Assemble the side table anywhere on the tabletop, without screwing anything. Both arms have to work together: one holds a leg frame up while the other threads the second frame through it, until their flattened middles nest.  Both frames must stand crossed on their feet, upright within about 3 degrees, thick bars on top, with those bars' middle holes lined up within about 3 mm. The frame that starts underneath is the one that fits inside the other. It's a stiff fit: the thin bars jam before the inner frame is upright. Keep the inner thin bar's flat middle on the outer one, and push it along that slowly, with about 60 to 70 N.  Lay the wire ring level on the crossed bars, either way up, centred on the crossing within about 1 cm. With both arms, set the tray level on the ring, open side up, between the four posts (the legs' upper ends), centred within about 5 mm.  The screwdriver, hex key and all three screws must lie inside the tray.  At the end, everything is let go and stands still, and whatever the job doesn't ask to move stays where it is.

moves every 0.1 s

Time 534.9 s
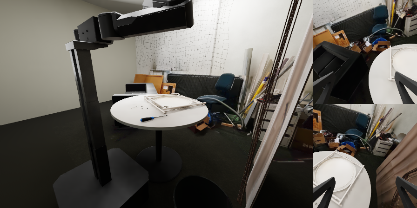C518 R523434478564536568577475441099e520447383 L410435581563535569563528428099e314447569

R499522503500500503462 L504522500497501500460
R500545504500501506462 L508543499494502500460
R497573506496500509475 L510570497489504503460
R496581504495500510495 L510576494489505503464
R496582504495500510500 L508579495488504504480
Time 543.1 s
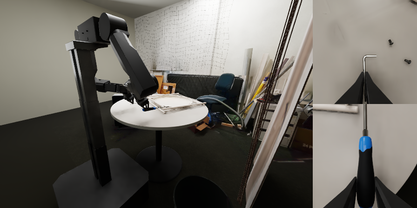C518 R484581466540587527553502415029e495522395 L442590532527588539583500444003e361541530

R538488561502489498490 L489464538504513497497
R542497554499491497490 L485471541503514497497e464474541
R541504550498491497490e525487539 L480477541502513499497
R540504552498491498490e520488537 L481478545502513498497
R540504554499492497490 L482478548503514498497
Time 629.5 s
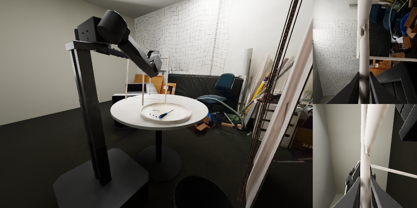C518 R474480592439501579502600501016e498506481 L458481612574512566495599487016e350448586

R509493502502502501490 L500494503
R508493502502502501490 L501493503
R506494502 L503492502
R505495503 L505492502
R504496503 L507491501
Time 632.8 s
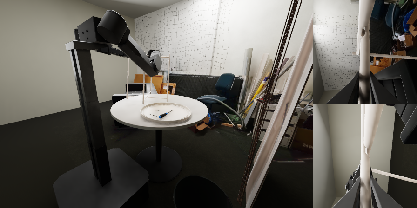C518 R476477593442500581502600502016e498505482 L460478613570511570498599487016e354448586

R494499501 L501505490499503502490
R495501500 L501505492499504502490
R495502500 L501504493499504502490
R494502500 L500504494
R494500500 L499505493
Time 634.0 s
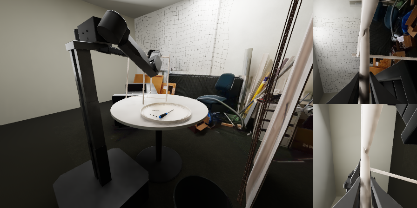C518 R476478593441499581502600503016e498505482 L460478612572512568496599487016e353447586

R498500501 L501505495
R498500501 L501505495
R498500501 L501505496
R498500501 L501505496
R498499501 L502504496
R498499501 L502503496
L501503497
L501502497
R499498501 L501502498
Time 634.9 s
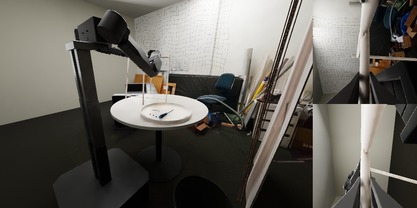C518 R475478593441499581502600502016e498506482 L460478611572512568496599486016e352447586

R499498501
R500498500
R500498500
R500498500
R499498500500501499490 L500501501501500500490
L500502501502500499490
R499498499500502498490 L500502502503500499490
R499499498500502497490 L500502502503500499490
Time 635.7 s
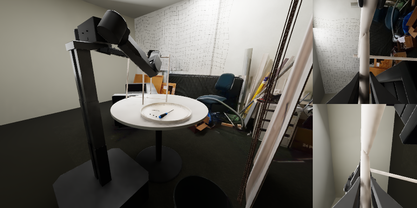C518 R475478593442500582502600501016e498506482 L460479611573510568497599489016e352448586

R498500498500502497490 L500503503
R498500498499502498490 L500504503502500499490
R499501498499502498490 L500503503503500499490
R500500498500502498490 L500502504503500499490
R499500498500502497490 L500502504503500499490
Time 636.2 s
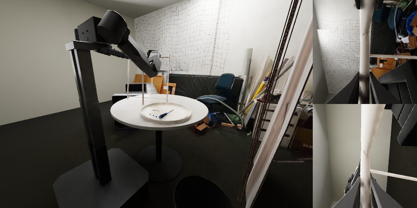C518 R474479594445503583504600500016e497506482 L460479611574505567499600493016e353449586

R499500498499502497490 L500503504503500499490
R499501498499502498490 L500503505503500499490
R499500497500502498490 L500503505
R500500497 L500502505
R500499498e505497497 L500502505
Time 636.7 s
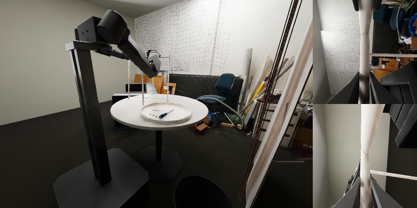C518 R474480593448504585506600498016e497507482 L460480611575503566501600495016e353450586

R501499498 L499502505
R501499497 L500501504
R502498498 L500501504
R502498498 L500501504
R502498498 L500500503
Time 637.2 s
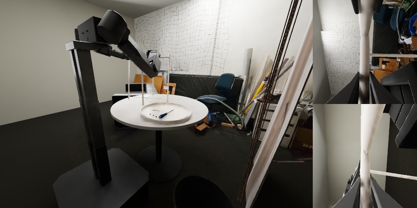C518 R473480593448505585506600498016e498507481 L461480611575503566500600496016e353450586

R501499499 L499500503
L498500504
L498500504
L498500504
R501500499 L499502502
R501501499 L500503500
R501501499 L501503499
L500502499
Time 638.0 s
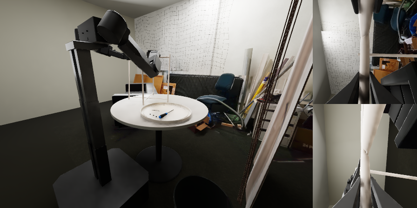C518 R474480593448505585507600498016e498506481 L461480611575502566501600496016e354450587

R501500500500500500535 L500502500499501500531
R501500500500500500535 L500502500499501500531
R502499500501501501530 L498504501499500501526
R505497500501501501510 L497513499499499504506
R504497500 L497515499498500504500
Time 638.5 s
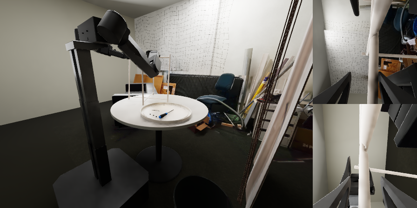C518 R473481593447506584507600498049e498506481 L461477611575499566504600497045e354450586

R504498500 L499514497498501503500
R503498500 L498512498
R507498494 L493510494
R511498487 L487509489
R517499477 L481507482
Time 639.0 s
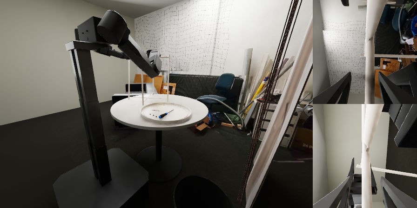C518 R475479590447505584507600498049e500507478 L459478610574500567503600496045e352450586

R520502472 L477505479
R530517467505499493500 L477525474493501503500
R539529465510496487500 L477543470486501504500
R538555467510496481500e510518456 L485564473480501506500
R527570471510495478500e502519462 L492569479479501507500
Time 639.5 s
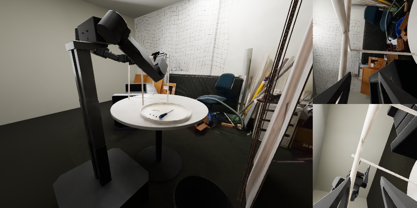C518 R490487573442501581529594520049e507512462 L450495600574517566498597477045e347455585

R509578471509493480500 L497570484479501507500
R501578470509492479500 L500570484479501506500
R500577468509492478500 L500571486479500506500
R498579470508492477500 L498572488479500507500
R494580472508492478500 L498570488480500507487
